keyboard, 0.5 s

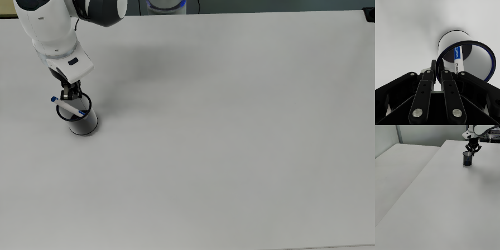R -287 741 446, -8 100 0, -2 0 -100, 9. Camera 852, 2 90 43, 100 -2 0

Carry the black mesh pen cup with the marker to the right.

> a16 f25 w2 x9
